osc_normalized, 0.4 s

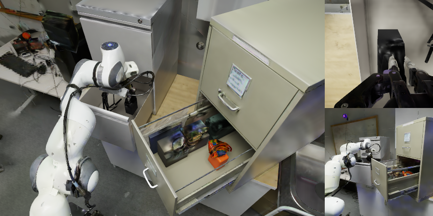R 696 159 305, 15 1 -99, -9 100 0, 9. Camera 107 -351 1113, 57 29 -77, 45 -89 0

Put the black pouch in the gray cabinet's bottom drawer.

[0.010, -0.001, -0.308, 0.000, 0.021, 0.002, 0.99]
